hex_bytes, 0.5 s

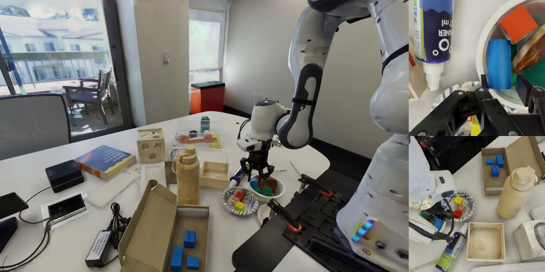R 227 549 665, 2 100 -1, 88 -3 -47, 39. Camera 631, 1 46 89, 100 -2 0

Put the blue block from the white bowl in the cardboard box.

7EC81983580A80180A8B1
